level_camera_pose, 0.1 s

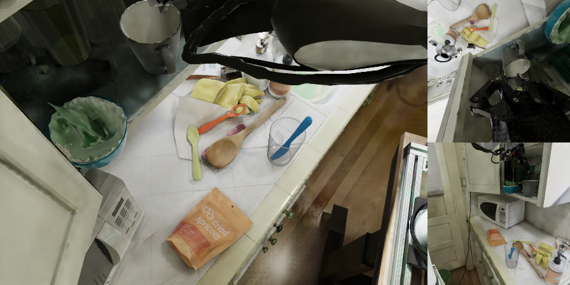R -56 365 416, -35 84 41, -89 -17 -42, 42. Camera 870, 0 89 45, 100 0 0
R486591354465584541411483458042

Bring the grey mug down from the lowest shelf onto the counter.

R488593355463582544411483459042
